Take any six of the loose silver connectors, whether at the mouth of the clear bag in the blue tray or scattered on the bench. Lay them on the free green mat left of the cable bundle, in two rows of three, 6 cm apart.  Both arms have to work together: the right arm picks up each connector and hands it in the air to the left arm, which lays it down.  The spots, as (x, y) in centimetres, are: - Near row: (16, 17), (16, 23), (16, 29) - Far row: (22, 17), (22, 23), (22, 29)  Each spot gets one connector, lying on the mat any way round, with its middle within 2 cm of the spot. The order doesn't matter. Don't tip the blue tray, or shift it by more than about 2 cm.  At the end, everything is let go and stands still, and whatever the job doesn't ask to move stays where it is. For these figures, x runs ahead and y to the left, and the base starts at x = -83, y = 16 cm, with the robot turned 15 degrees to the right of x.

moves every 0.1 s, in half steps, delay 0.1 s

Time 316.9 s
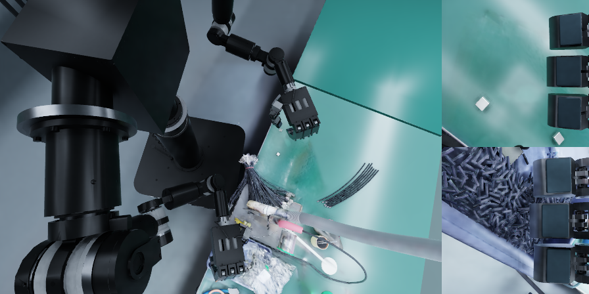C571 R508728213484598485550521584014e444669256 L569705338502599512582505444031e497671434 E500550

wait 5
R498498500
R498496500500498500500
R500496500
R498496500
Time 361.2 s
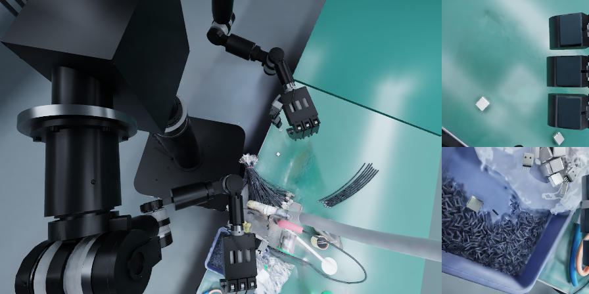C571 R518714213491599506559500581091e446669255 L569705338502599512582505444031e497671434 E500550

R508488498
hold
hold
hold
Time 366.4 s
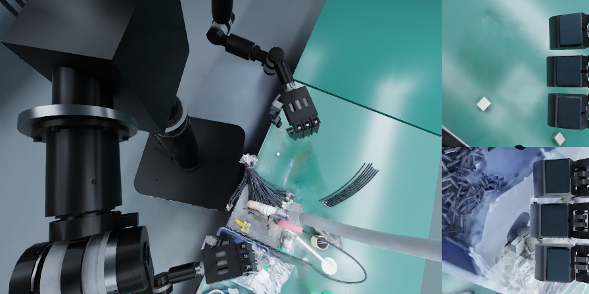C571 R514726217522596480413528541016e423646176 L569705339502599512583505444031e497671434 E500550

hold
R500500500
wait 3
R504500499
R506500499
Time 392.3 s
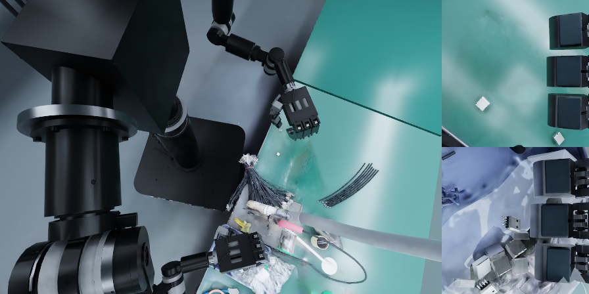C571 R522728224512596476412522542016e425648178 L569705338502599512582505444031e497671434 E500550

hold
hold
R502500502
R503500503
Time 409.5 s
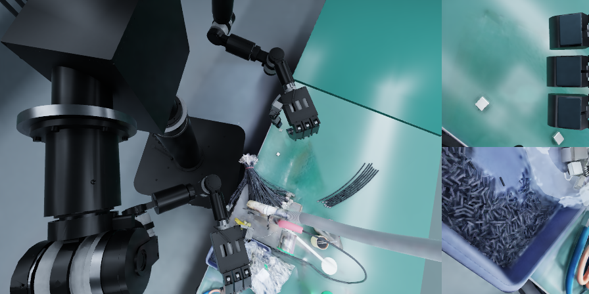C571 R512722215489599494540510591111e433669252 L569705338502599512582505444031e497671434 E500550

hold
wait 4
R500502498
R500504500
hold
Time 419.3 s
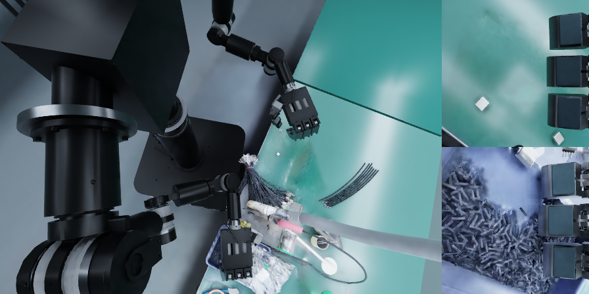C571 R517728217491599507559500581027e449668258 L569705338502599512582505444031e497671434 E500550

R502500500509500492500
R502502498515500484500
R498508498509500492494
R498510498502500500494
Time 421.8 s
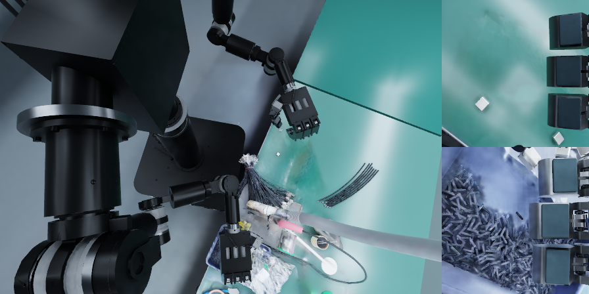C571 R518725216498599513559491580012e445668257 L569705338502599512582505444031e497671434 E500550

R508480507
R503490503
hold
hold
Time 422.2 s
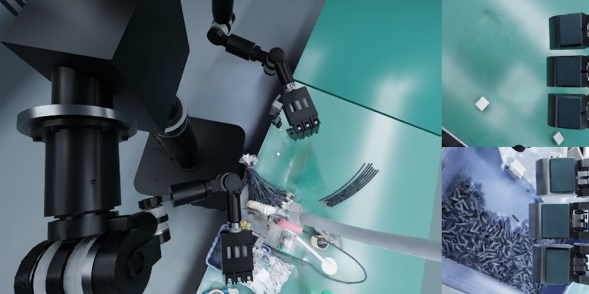C571 R518722217498599513559491581012e445668258 L569705338502599512582505444031e497671434 E500550

hold
hold
R500500498496500501506
R499502496495500503506
R499506496491502504510
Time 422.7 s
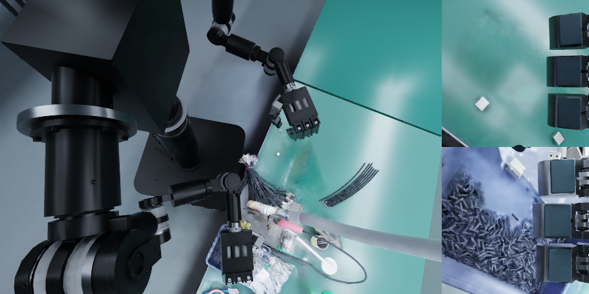C571 R518722217497599512559492581016e446668258 L569705338502599512582505444031e497671434 E500550

R501506494486502503511
R501514494490500502500
R500522498
R498520500
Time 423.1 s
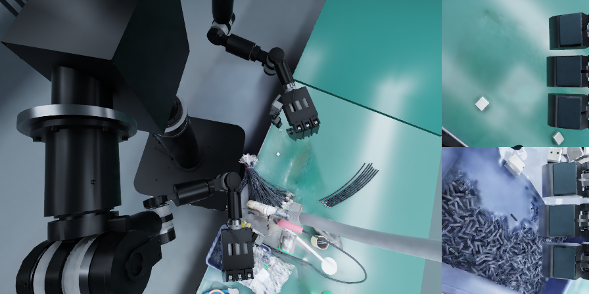C571 R518724217495600505559498581025e449668259 L569705338502599512582505444031e497671434 E500550

R500516498
R502512498
R502508500
hold
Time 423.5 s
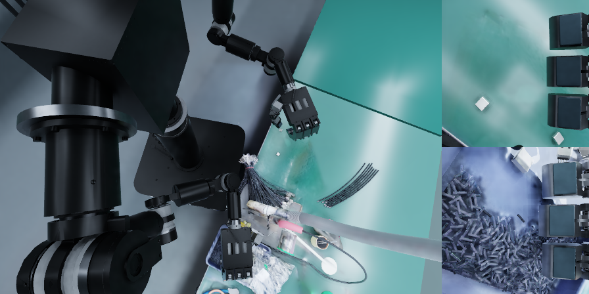C571 R518728216495600505559499581025e450668259 L569705338502599512582505444031e497671434 E500550

hold
hold
hold
R496504499503500497500
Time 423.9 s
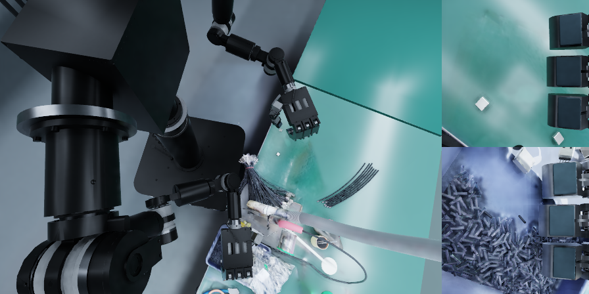C571 R518728216495600505559499581025e450668258 L569705338502599512582505444031e497671434 E500550

R496508499509500492500
R496510499509498494494
R498510500505498497494
R498508500
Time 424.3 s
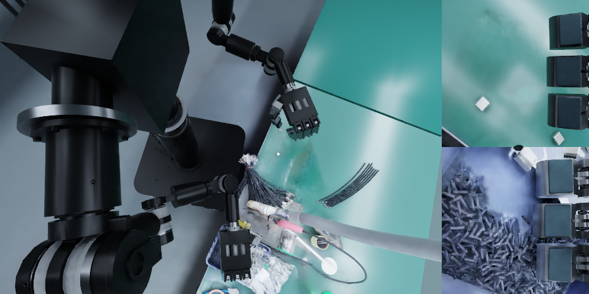C571 R518729216499600510558493581018e447668258 L569705338502599512582505444031e497671434 E500550

hold
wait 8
R502504500502502500494
R504506499503502497494
R502504502505500497500
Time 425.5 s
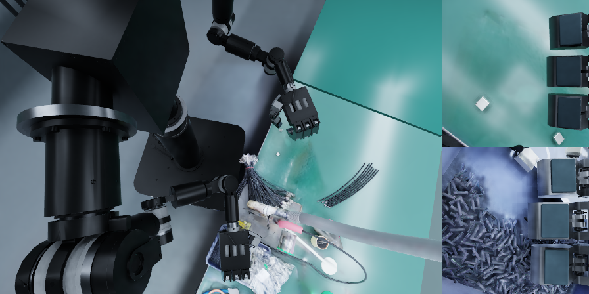C571 R518730216501599512559490580011e447668257 L569705338502599512582505444031e497671434 E500550

R500504502505500497500
hold
hold
hold
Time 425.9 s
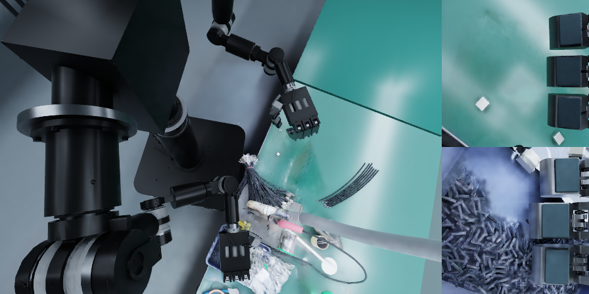C571 R519730217502599514559487580011e446668257 L569705338502599512582505444031e497671434 E500550

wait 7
R500502500503500497500
R500502502507500496500
R500502502509500496500
R500502500509500494500
R500502500505500497500
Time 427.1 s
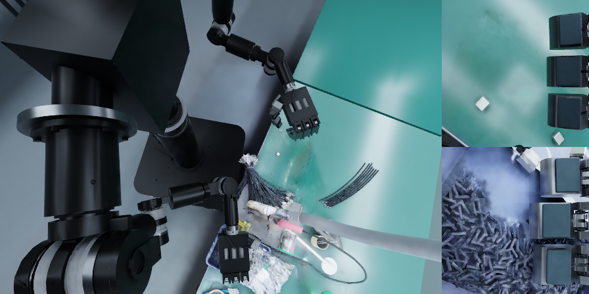C571 R519730217505598519558482579011e444668257 L569705338502599512582505444031e497671434 E500550

hold
hold
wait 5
R500504500500498498500
R500504500
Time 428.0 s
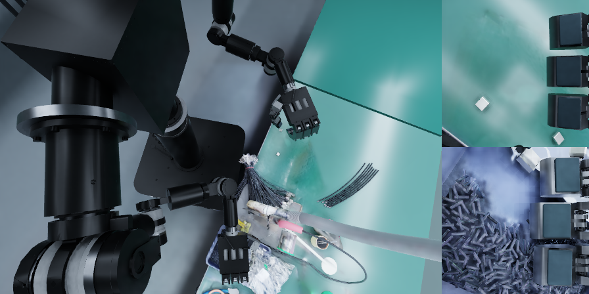C571 R519731217507598520558480579011e443668256 L569705338502599512582505444031e497671434 E500550

R498502500502500498500
R498502500
hold
hold
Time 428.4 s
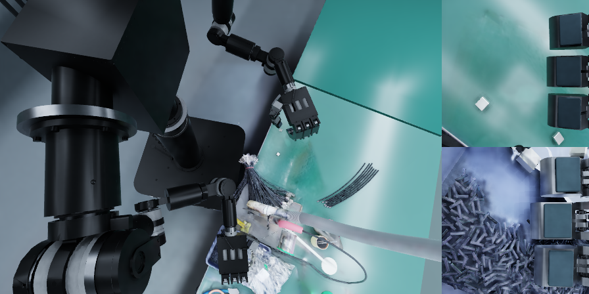C571 R519731217508598521557478579011e442668256 L569705338502599512582505444031e497671434 E500550

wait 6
R500500500
R500498502502500502500
R500496500
R500494500
R498490500
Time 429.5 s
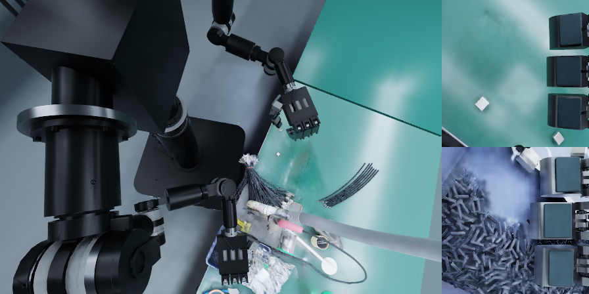C571 R519731217508597522557478579011e442668256 L569705338502599512582505444031e497671434 E500550

R500488500
R500494500
hold
hold
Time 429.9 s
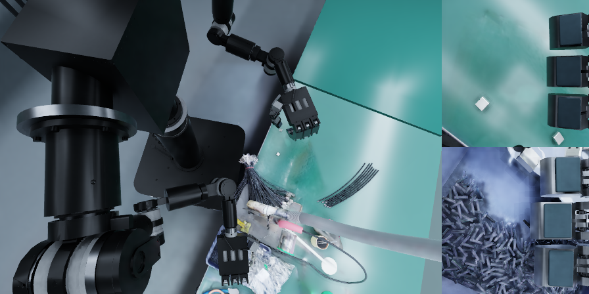C571 R519729217508597522557478579011e441668256 L569705338502599512582505444031e497671434 E500550

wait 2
R500494500
R500488500
R498480500
R496474501
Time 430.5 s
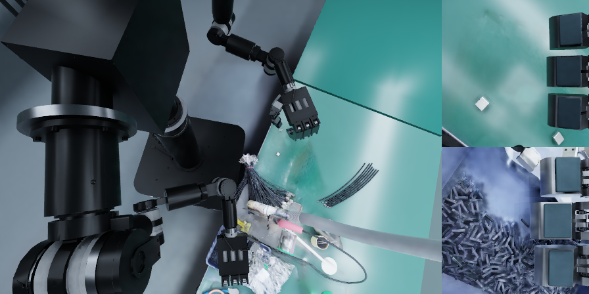C571 R519727217507597522557478579011e441668256 L569705338502599512582505444031e497671434 E500550

R496470501
R496470501
R498478500
R500484500
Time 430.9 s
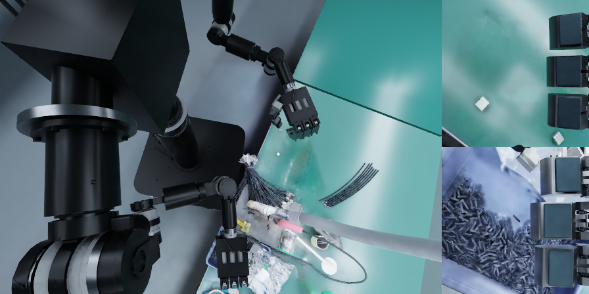C571 R518721217507597522558478579011e439668256 L569705338502599512582505444031e497671434 E500550

R500492500
hold
hold
hold
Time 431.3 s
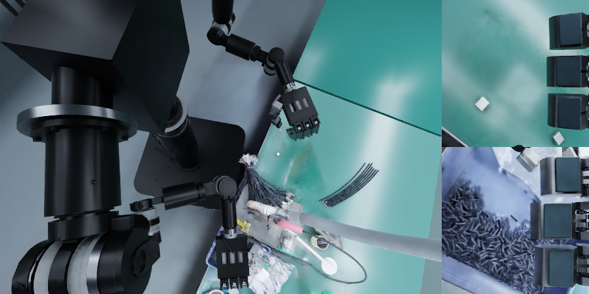C571 R518720216508597522558478579011e438668256 L569705338502599512582505444031e497671434 E500550

R495488505 L498496502502502489500
R488478509 L497492507501504477500
R478460523496488501500 L494490510501510459500
R469444535495476503500 L492486512502514444500
R463440547493460504500 L488484513502514442500
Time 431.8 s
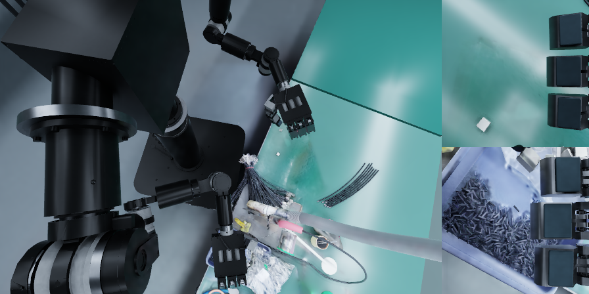C571 R514713220505598520553480583011e432667256 L569704340529595514578485439031e492672437 E500550

R461440556489446504500 L488486513502514444500
R462442561489442506500 L486486511502514444500
R467442564491442506500 L488486513502514442500
R489450580495440503500 L488488513502516444500
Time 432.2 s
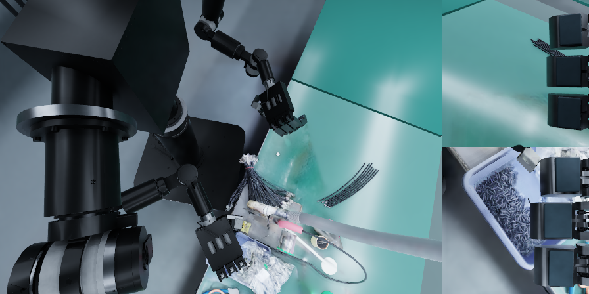C571 R506699233495599513517488598011e412663249 L568700343571570510556455430031e483671442 E500550

R510456594496440501500 L488486513504516442500
R522460602498440498500 L491490504504514442500e482498500
R529460604500440498500 L493492495502514442500e492500492
R533462605500440500500 L497492484502514442500
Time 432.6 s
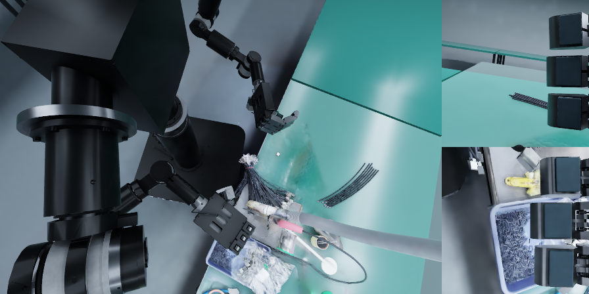C571 R509690253490599506472491596011e403660239 L566696344595530502521438424031e479671444 E500550

R538466606500442500500 L498494474504516442500
R555476605502444500500 L501494469504516442500
R572482603502446500500 L501494469504514442500
R581486597502458500500 L502494471504514442500
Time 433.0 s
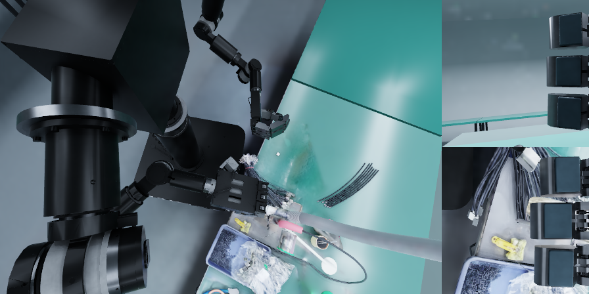C571 R519684276487599500434491575011e408663237 L566694339598484491483439423031e484671441 E500550

R586488596504466499500 L504494471504514442500
R594488586504486499500e599526569 L504494471503514440495
R599488577e606514581 L504496471504516442495
R602488572502506500500 L500496463503512456500
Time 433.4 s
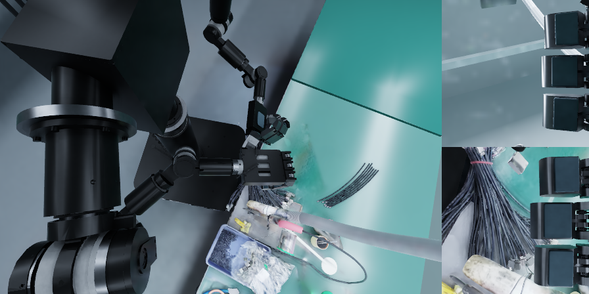C571 R541681296487599499422491561011e429668251 L566693332575438479446461425026e495671434 E500550

R602488574502508500500 L497498458501508469500e529492457
R593490570500508498500 L491496451501504484500
R586492565500508498500e602482547 L488498445
R563500556500508500500e587482532 L492488461
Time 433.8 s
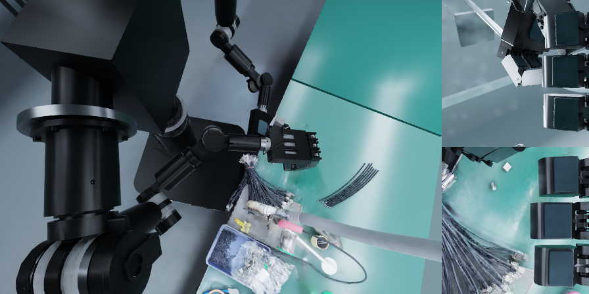C571 R558681310487599500425490565011e446666265 L565692323565428476439470427026e501670428 E500550

R546506549500508498500 L495478477
R528508537500506498500 L497480488
R518506525 L499484496
R509502512 L500492498
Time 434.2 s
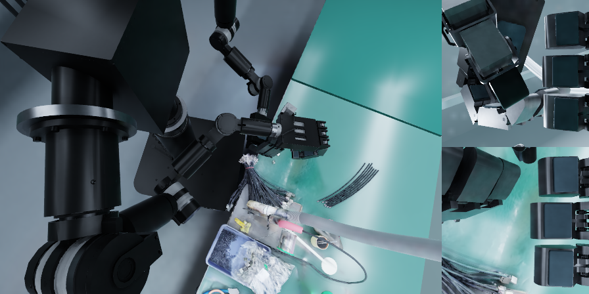C571 R567683319487599501428490569011e459663271 L564689319565428476439469427026e500670425 E500550

R503498503e514500497
Re511500496
hold
hold
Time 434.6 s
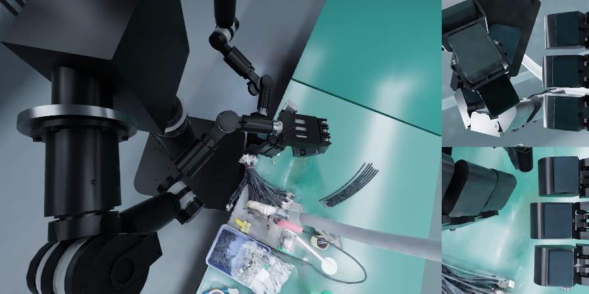C571 R567682321488599501428490569011e461662271 L564688318565428476439469427026e499670426 E500550

hold
L500508502
L501516504
L505520523
L511522543
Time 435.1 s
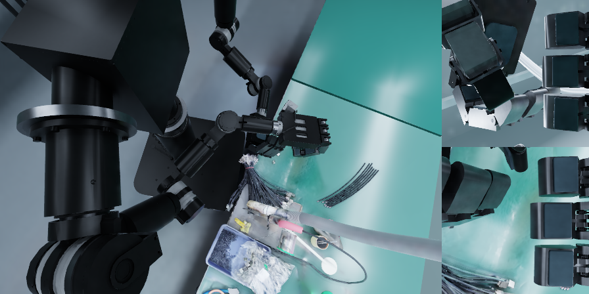C571 R567682321488599501428490569011e461662271 L563690319565428475438470427026e500670426 E500550

L514514566500498508500
L510508584499496516500
L498506595498492537500
L490508596498486556500
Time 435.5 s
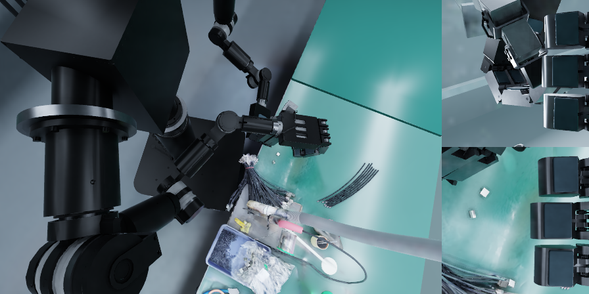C571 R567682321488599501428490569011e461662271 L566694334573436477444463426026e497671435 E500550

L495504581496486558500
L504504565497486560500
L513500552497484560500e452496516
L518500545496484558500e463496508
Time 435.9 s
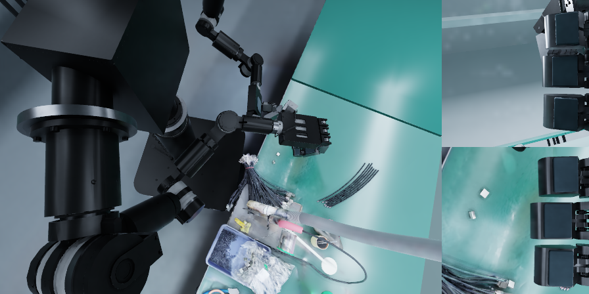C571 R567682321488599501428490568011e461662271 L567695351597477488476441422026e484671447 E500550

L519500543496486558500
L519502543497486560500
L520500537496484558500
L518502529496484558500
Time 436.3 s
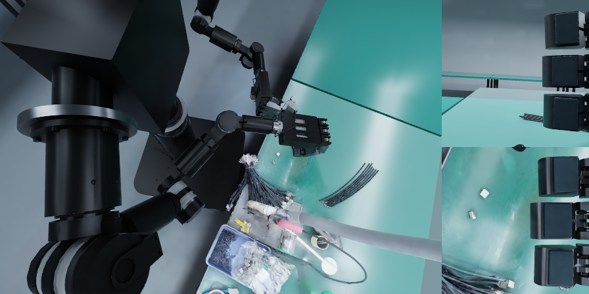C571 R567682321488599501428490568011e461662271 L570696360597524499515437424026e479671449 E500550

L518504517497486560500
L516506507496486558500
L517504503498484558500e525506482
L517506503498484560500e535506480
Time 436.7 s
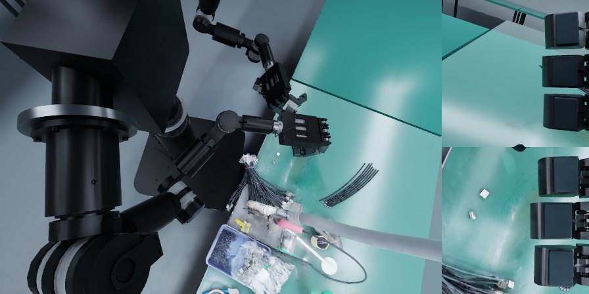C571 R567682321488599501428490568011e461662271 L573698363573567508552452429026e482671450 E500550

L519504502498486556500
L519504502498486556500
L519506502498484558500
L519506502498484558500
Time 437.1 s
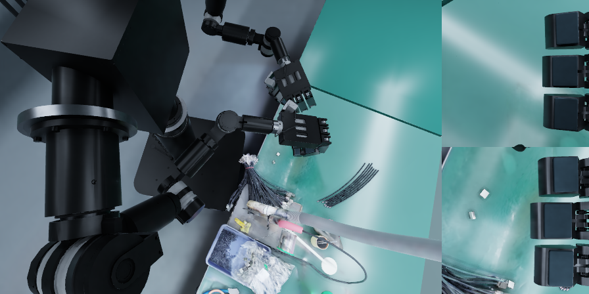C571 R567682321488599501428490568011e461662271 L575699363534593512575481437026e492672448 E500550

L517506503497490544500
L515504501498492531500
L506502501499496516500
L504498501
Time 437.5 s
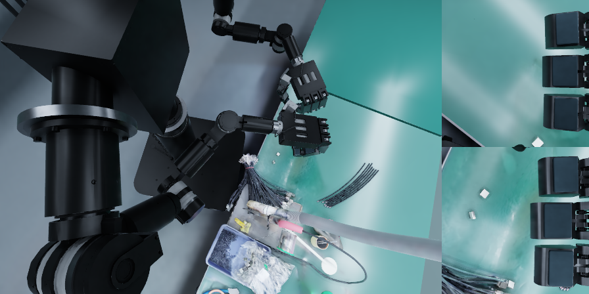C571 R567682321488599501428490568011e461662271 L579700364502599512583505444026e501672447 E500550

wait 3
B499505500
B499510500
B499514500
B499517501
